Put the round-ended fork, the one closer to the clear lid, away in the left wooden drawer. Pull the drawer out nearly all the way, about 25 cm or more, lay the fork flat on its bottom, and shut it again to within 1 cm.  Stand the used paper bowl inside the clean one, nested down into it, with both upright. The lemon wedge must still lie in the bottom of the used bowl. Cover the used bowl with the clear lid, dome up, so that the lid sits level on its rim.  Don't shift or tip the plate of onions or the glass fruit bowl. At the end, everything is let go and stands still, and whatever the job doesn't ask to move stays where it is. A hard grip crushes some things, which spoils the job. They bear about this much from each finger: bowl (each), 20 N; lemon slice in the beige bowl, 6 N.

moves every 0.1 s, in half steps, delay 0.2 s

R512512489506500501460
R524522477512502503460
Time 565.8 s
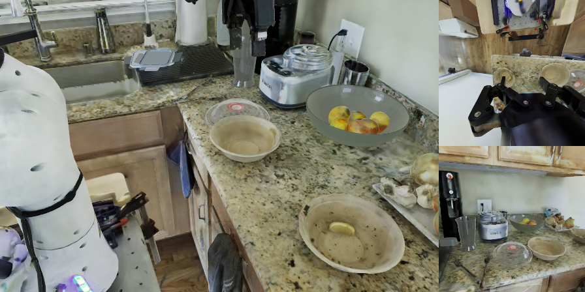C537 R512558390507597477465524591088e407486340

R548546454524502508460
R565568437533502511460
R582586419541502514466
R591596411545502514477
R596600407548502514487
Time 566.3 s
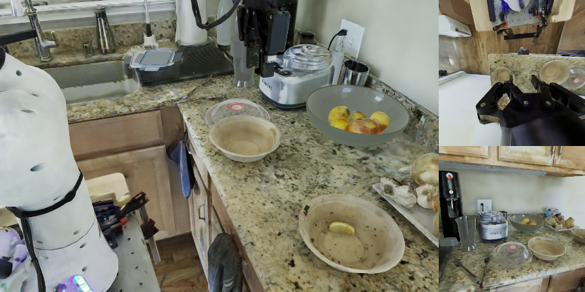C537 R519563384503599487467513593048e411485339

R598600408549502512500
R598598411549502512500
R601598410548504514500
R607594409546504513500
R617592408545502512500
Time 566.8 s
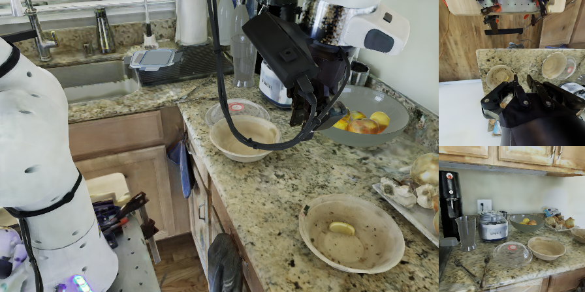C537 R536581366494598519470480593030e426482338

R621594406545502512500
R622596404544500513500
R620598403544500516500
R623600402544498516500
R621610406545498514500
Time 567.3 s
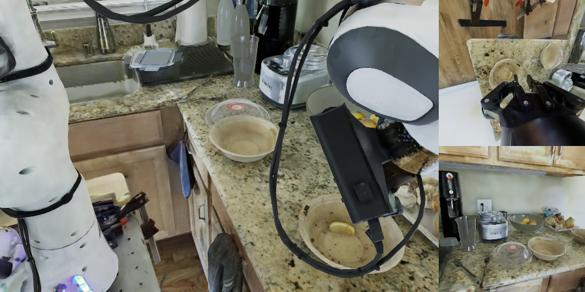C537 R553598349489587549477450584030e457485341

R616618410545496514500
R594630434538496512500
R574638457531494507500
R549616486521494504500
R533588504513494501500
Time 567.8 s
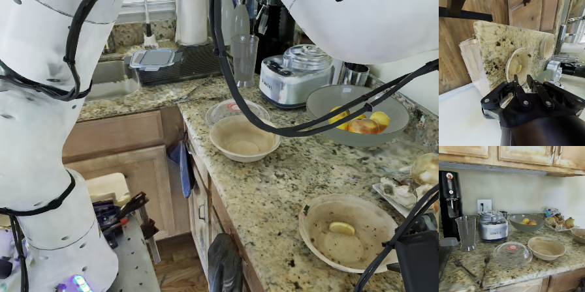C537 R570619332484571569485429569030e493506338

R524544508508496498500
R517508506507498497500
R515490502507498497500
R512484500507500497500
R507486500507500497500
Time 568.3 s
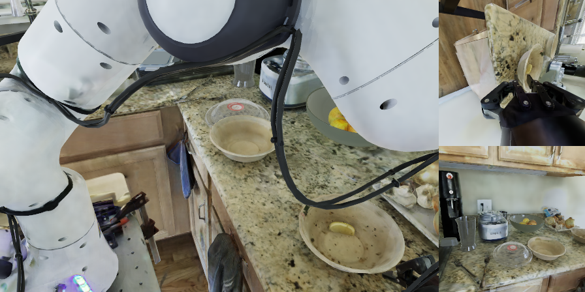C537 R574634332480567572485426565030e504521334

R503490499506500499500
R503494499
R502496501
hold
hold
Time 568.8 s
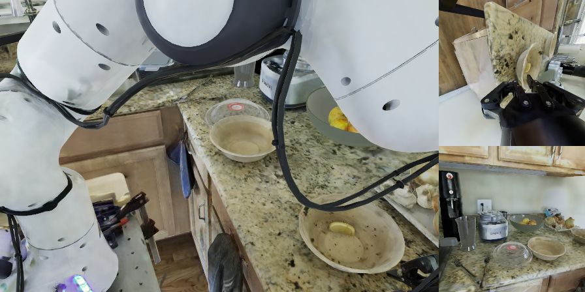C537 R575633331481566573484425564030e504521333

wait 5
R498514515
R494528529
R490542546
R487554555
R484556556
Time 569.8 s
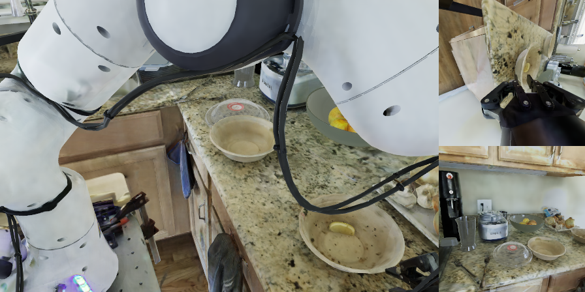C537 R575634334480564574484423562030e504522333

R481554552
R482544543
R485538535495504497500
R487526520495504497500
R489516510495502497500
